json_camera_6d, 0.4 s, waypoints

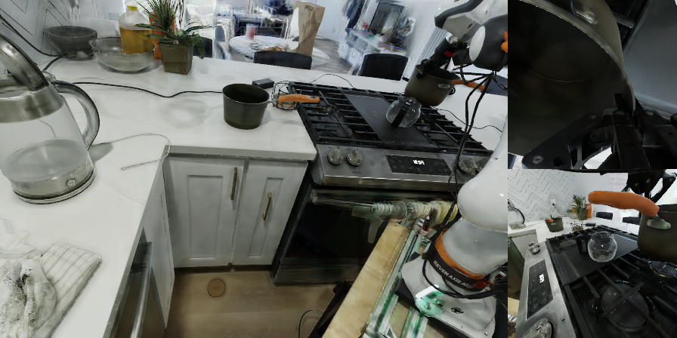R 732 -411 1075, -16 42 89, -93 23 -27, 4. Camera 465, 14 -76 -63
{"arm": {"position": [0.732, -0.411, 1.075], "rotation": [0.322, 0.877, -0.357, -0.934, 0.231, -0.274], "gripper": 0.004}}

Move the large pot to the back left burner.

{"arm": {"position": [0.642, -0.447, 1.019], "rotation": [0.673, 0.732, -0.105, -0.649, 0.516, -0.558], "gripper": 0.000}}
